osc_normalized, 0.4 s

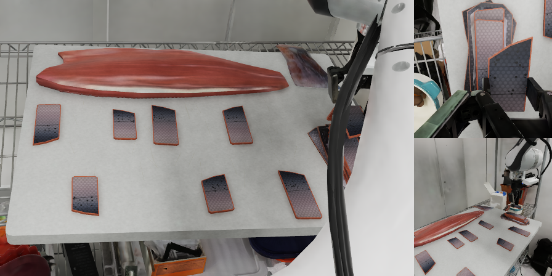R 639 -267 143, -2 -1 -100, 4 100 -2, 47. Camera -126 180 744, 74 -18 -64, -13 -98 13

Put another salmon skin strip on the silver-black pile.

[-0.118, -0.029, -0.140, -0.002, -0.004, -0.007, 0.86]
